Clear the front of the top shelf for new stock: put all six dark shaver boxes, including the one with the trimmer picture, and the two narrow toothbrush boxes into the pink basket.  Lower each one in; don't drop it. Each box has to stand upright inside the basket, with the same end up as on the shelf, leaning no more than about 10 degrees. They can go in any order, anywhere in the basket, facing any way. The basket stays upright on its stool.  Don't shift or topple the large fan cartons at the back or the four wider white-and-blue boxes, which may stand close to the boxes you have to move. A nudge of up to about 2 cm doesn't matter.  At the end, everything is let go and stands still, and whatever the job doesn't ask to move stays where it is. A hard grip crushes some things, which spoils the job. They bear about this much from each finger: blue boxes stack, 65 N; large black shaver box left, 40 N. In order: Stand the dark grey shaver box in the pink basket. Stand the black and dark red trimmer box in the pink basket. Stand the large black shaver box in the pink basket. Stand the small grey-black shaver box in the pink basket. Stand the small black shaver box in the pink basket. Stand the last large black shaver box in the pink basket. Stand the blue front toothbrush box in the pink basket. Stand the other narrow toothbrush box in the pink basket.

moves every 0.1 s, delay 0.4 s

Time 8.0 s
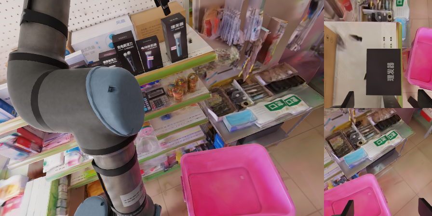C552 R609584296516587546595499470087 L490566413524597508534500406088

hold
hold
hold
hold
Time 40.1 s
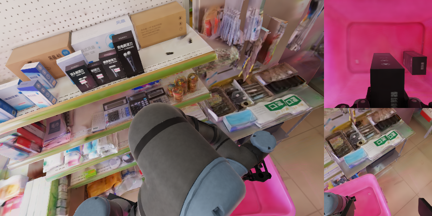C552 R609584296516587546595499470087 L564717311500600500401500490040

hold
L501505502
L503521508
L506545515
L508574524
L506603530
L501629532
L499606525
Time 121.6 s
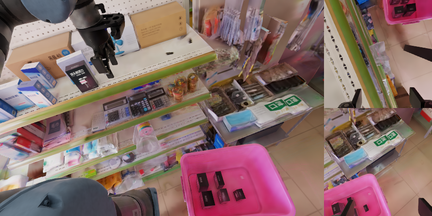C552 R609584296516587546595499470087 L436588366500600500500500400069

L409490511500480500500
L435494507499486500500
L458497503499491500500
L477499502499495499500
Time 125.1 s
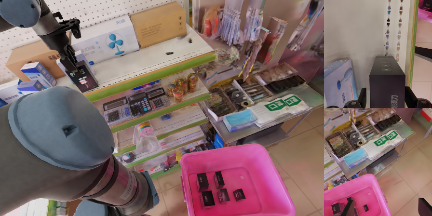C552 R609584296516587546595499470087 L396596381500600499537499407050

L500500500500500500460
hold
hold
hold
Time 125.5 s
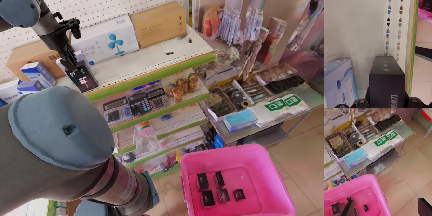C552 R609584296516587546595499470087 L396596381500600499537499407041

hold
L500494500
L500488500
L500482500
L500479500
L500483500
L500488500
L500494500
L500497500
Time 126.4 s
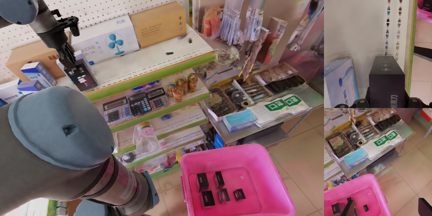C552 R609584296516587546595499470087 L396593381500600499537499407041

hold
hold
hold
hold
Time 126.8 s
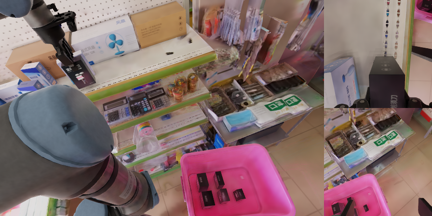C552 R609584296516587546595499470087 L396590381500600499537499407041

hold
L511499499500503500490
L539493495500509500490
L578485486500518500490
L619476471500527500490
L604479473500524500490
L622475457500530500490
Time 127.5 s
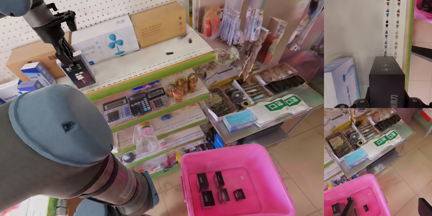C552 R609584296516587546595499470087 L396589381500600499536499407041

L629474441500533500490
L603479449500527500490
L604478438500529500490
L591481436500527500490
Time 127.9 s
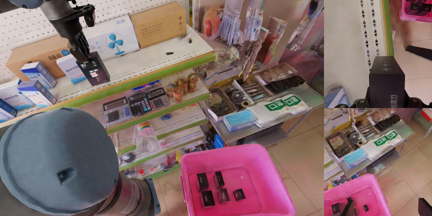C552 R609584296516587546595499470087 L418585377500600499519499402041

L575484442500523500490
L553489456500516500490
L532493471500510500490
L517496484500505500490
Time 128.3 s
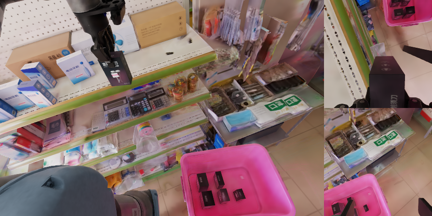C552 R609584296516587546595499470087 L445579364499600499495499400041

L508498491
L504499495
L502500497
hold
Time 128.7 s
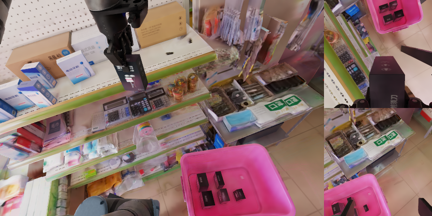C552 R609584296516587546595499470087 L460576353499600499480499402041

hold
hold
hold
hold
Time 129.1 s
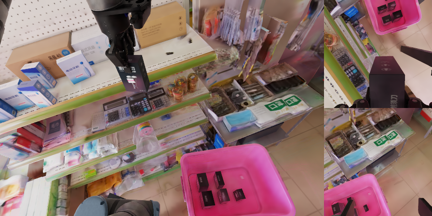C552 R609584296516587546595499470087 L461576351499600499478499402041

hold
L502503505501501500490
L511512514501505500490
L525526527500510500490
L544546541500516500490
L566567552500523500490
L588590557500528500490
L575576545500524500490
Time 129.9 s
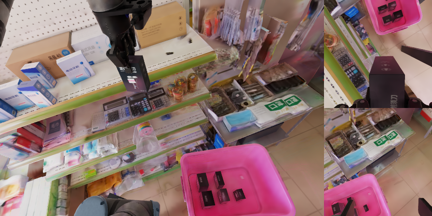C552 R609584296516587546595499470087 L462577352499600500477500403041

L592593540499527500490
L570571526499520500490
L591592521499525500490
L570572513500520500490
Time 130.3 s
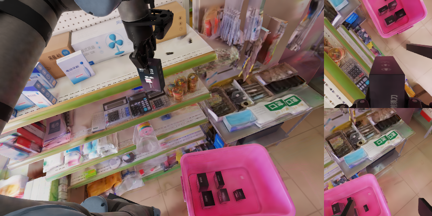C552 R609584296516587546595499470087 L476591364499600500461500408041

L594598505500526500490
L573577501500520500490
L595603489500526500490
L573581488499520500490
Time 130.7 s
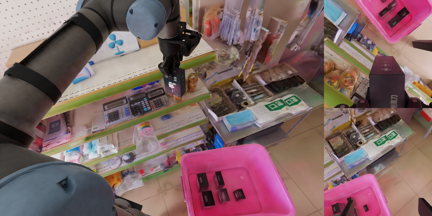C552 R609584296516587546595499470087 L495610372499600500444499417041

L592607472499527500490
L570583475499521500490
L586607457500526500490
L565583464500520500490
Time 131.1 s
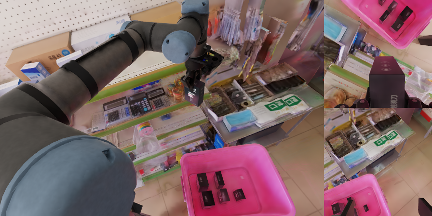C552 R609584296516587546595499470087 L515631372499600500429500429041

L576604446500525500490
L557580456500519500490
L564598438500524500490
L547574451500518500490
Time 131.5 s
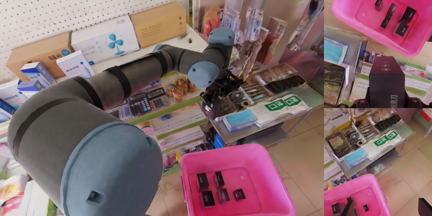C552 R609584296516587546595499470087 L535654366499600500417499445041

L550588436499521500490
L548594426499523500490
L537576438499518500490
L533576435500519500490
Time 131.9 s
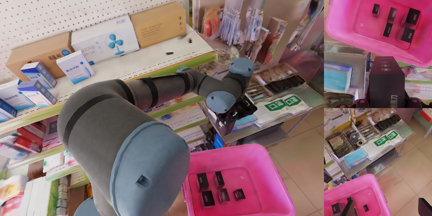C552 R609584296516587546595499470087 L550675354500600500408500461041

L526566441500516500490
L520554451500513500490
L513538465500509501490
L507524478500506501490
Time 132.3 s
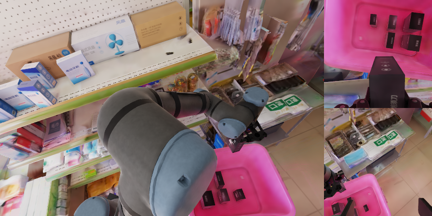C552 R609584296516587546595499470087 L562695339500600500403500477041

L503513488500503501490
L501507494
L500504497
L500503498
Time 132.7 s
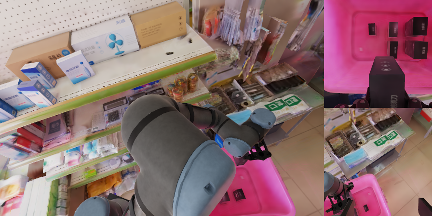C552 R609584296516587546595499470087 L567708327500600500401500488041

L500502499
hold
hold
hold
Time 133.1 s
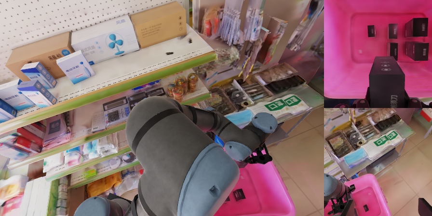C552 R609584296516587546595499470087 L567710325499600500401499490041

hold
hold
L503505502
L510521505
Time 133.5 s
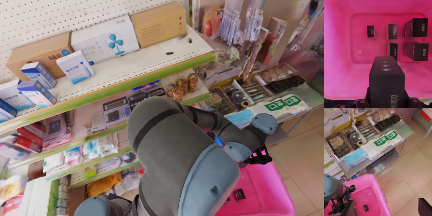C552 R609584296516587546595499470087 L567711325499600500400499490041

L520547508
L529579510
L536611510
L537641507
L528617504
L522633498
L514647490
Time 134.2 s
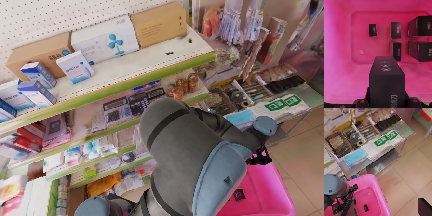C552 R609584296516587546595499470087 L571721327499600500400499490041

L509618490
L502632484
L494635478
L493607481
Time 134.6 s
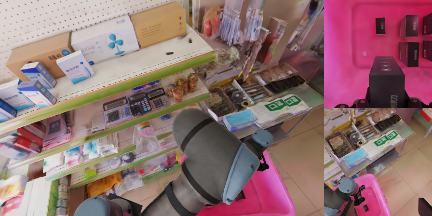C552 R609584296516587546595499470087 L579752328499600500400499490041

L487607478
L485595478
L486578480
L489555485
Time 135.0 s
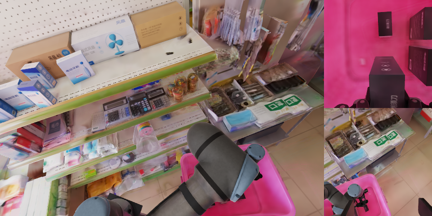C552 R609584296516587546595499470087 L580783325499600500400499490041

L493533491
L496517495
L498508498
L499504499
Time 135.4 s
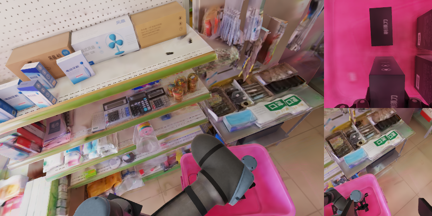C552 R609584296516587546595499470087 L577807320499600500400499490041

hold
hold
hold
hold
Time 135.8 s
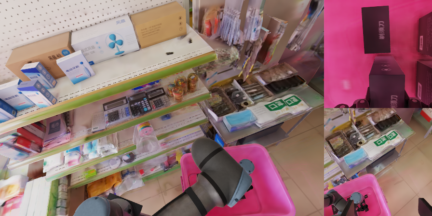C552 R609584296516587546595499470087 L576813318499600500400499490041

hold
L501499500500500500523
L501499500500500500523
L500499500500500500523
L500499500500500500523
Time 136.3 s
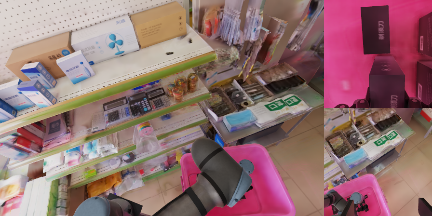C552 R609584296516587546595499470087 L576813318499600500401499490041

L500499500500500500522
L500499500500500500505
hold
hold
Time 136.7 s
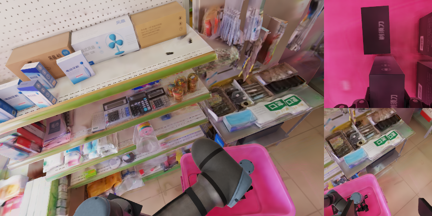C552 R609584296516587546595499470087 L576813318499600500401499490050

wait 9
L501494502
L502476509
L503448518
L501415528
L496384535
L495401528
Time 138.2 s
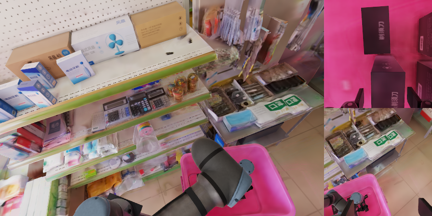C552 R609584296516587546595499470087 L576812318499600500401499490064

L487384528
L477372526
L478396519
L469384516
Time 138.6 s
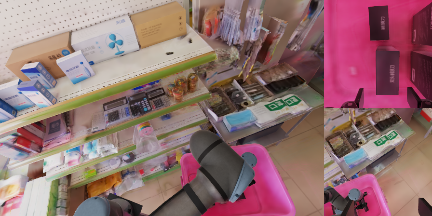C552 R609584296516587546595499470087 L577795324499600500400499490064

L459380511
L465405507
L459402503
L456409498
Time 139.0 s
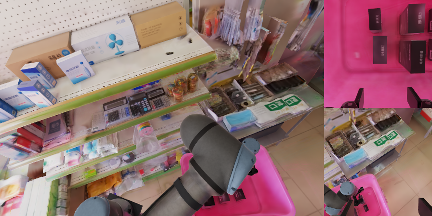C552 R609584296516587546595499470087 L573767330499600500400499490064

L456417495
L463434494
L473456495
L483474497
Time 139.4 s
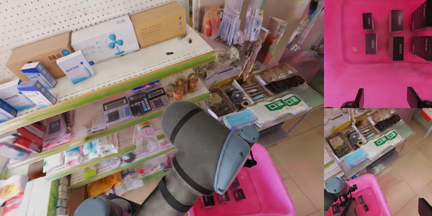C552 R609584296516587546595499470087 L564742332499600500400499490064

L491487499
L495494500
L498497500
hold
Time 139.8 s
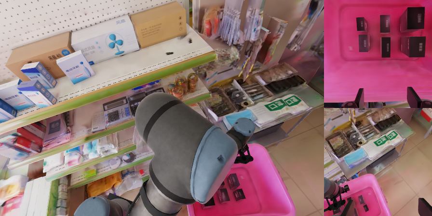C552 R609584296516587546595499470087 L556725331499600500400499490064

hold
hold
hold
hold
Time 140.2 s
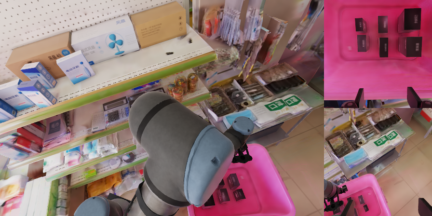C552 R609584296516587546595499470087 L554722331499600500400499490064

L499496504
L494483514500498500500
L486463529500495500500
L476438547500492500500
L462412562500489500500
L445388573500487499500
L453407559500489499500
L438392559500487499500
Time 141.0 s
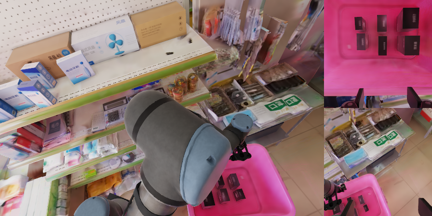C552 R609584296516587546595499470087 L552719334499600500401499488064

L452420541500490500500
L434400543500488500500
L415381540500485500500
L427400531500488500500
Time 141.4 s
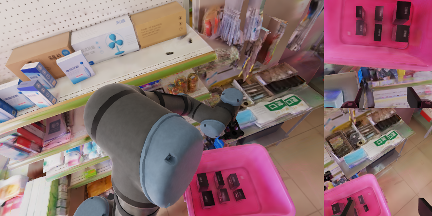C552 R609584296516587546595499470087 L542696349499600500402499479064

L410384524501486500500
L432414514501489500500
L416399505501487500500
L402388492500485500500
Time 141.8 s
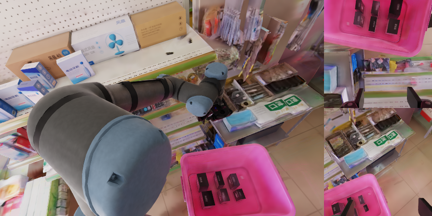C552 R609584296516587546595499470087 L527673360499600500405499469064

L419409490500488500500
L410401477500486500500
L409402463500485500500
L429423468500488500500
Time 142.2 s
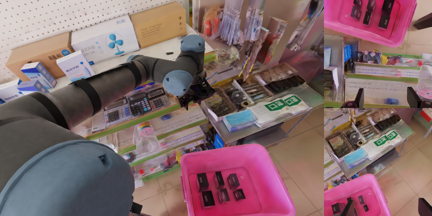C552 R609584296516587546595499470087 L507648364499600500409499459064

L429423457500488500500
L434429451500488500500
L439434446500488500500
L447443448500489500500
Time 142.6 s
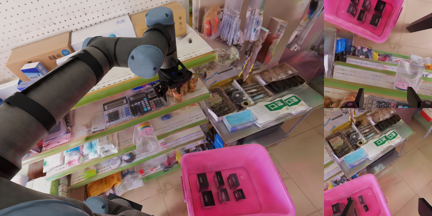C552 R609584296516587546595499470087 L485624360499600500414499449064

L461458457500492500500
L475473471500495500500
L486484483500497500500
L493492491
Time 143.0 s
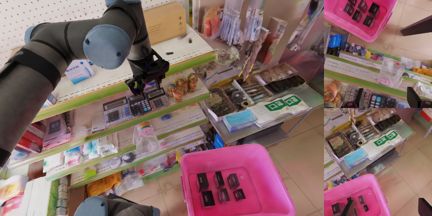C552 R609584296516587546595499470087 L469607349499600499420499440064

L497496496
L499498499
hold
hold
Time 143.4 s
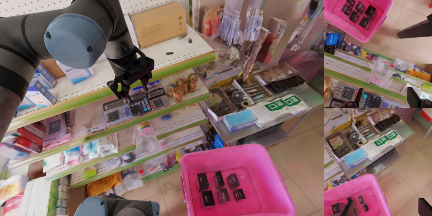C552 R609584296516587546595499470087 L461599341499600499423499436064

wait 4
L496499504500499500500
L485495514500495500500
L466490530500490500500
L441484546500483500500
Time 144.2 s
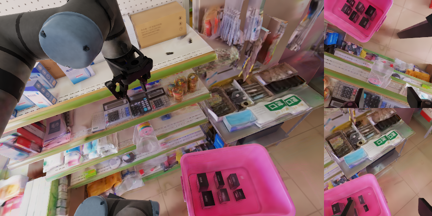C552 R609584296516587546595499470087 L461598340499600499424499436064

L414478559500477500500
L385474567500471500500
L403479553500476500500
L383478550500473500500
L364477543500470500500
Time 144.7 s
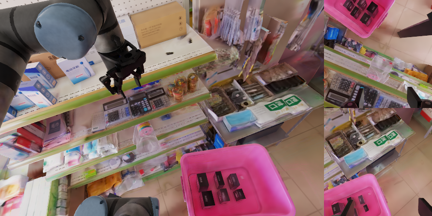C552 R609584296516587546595499470087 L454596347499600500429499430064

L388482532500475500500
L367481525500472500500
L400487514500479500500
L380486507500476500500
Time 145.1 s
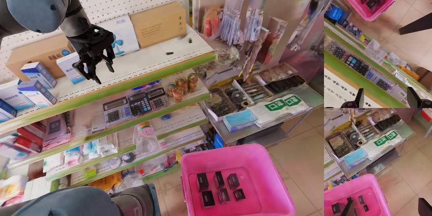C552 R609584296516587546595499470087 L429590361500600500446499416064

L365486497500474500500
L389489494500479500500
L381489485500477500500
L385491478500478500500
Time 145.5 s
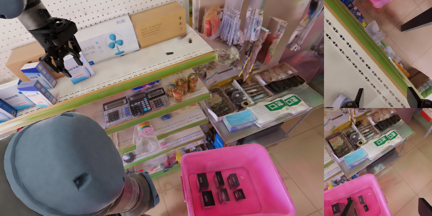C552 R609584296516587546595499470087 L400585369500600500466499406064

L393492474500480500500
L413494476500484500500
L441496482500489500500
L465498488500493500500
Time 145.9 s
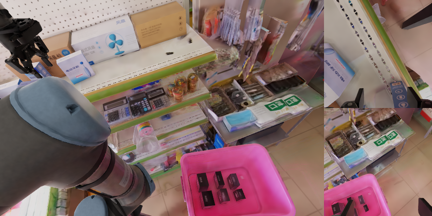C552 R609584296516587546595499470087 L371582368500600500485500401064

L482499493500496500500
L491500496
L496500498
hold
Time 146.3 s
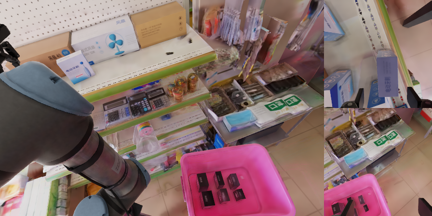C552 R609584296516587546595499470087 L349581363499600500499500400064

hold
hold
hold
hold
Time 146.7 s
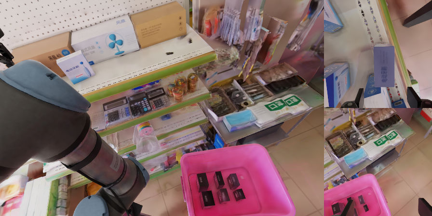C552 R609584296516587546595499470087 L346580362499600500501500400064

L505509501
L515528502
L526548501
L529552500
L524542500
L517528499
L510516500
L506508500
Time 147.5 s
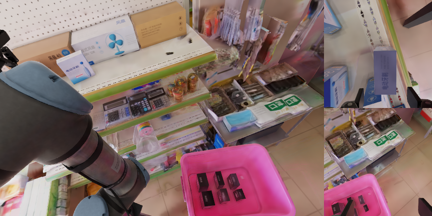C552 R609584296516587546595499470087 L348586362500600499502499400064

L503503500
L502501500
hold
hold
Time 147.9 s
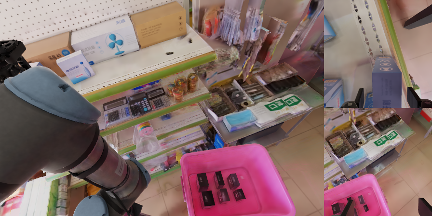C552 R609584296516587546595499470087 L352594362500600499502499400064

hold
hold
L500500500500501500460
L500500500500501500460
